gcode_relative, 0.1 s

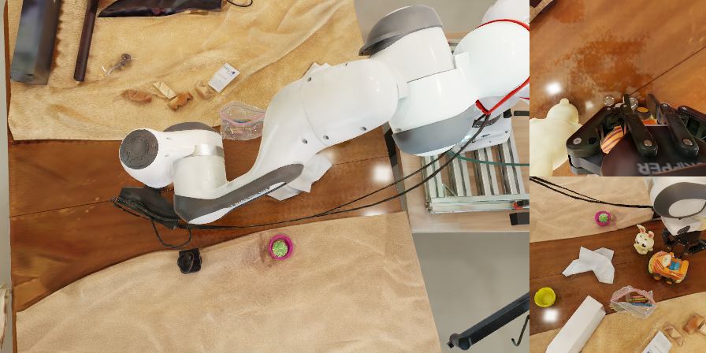R 738 152 27, 2 -1 -100, 88 -47 3, 33. Camera 525 344 974, -1 -21 -98, -100 5 0

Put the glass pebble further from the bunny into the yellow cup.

G91 G1 X-0.1 Y0.2 Z-0.4 A0.0 B0.0 C0.0 S33.0
